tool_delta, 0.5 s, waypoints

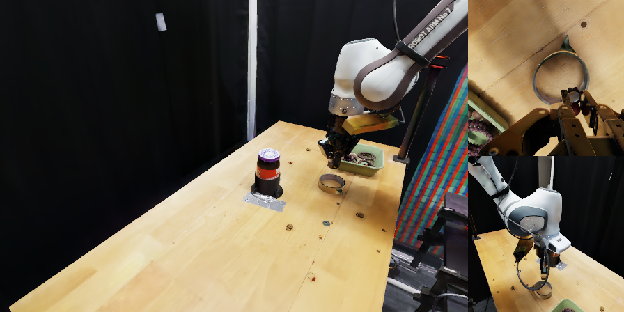R 308 392 635, 1 100 0, -95 1 -30, 18. Camera 484, 0 50 87, 100 1 0

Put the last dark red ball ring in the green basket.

R363341494499500501482
